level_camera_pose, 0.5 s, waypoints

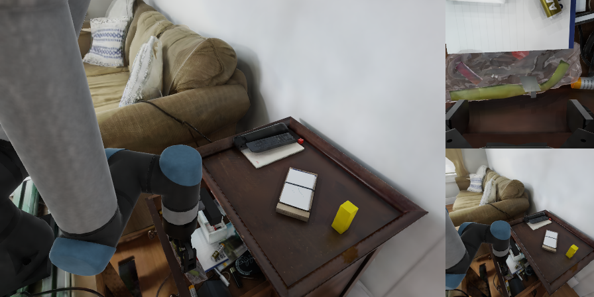R -125 578 301, -15 99 -8, 47 0 -88, 85. Camera 532, -2 63 77, 100 3 0
R469644325485599492547500412085

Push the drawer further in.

R459644321485599492547500412085
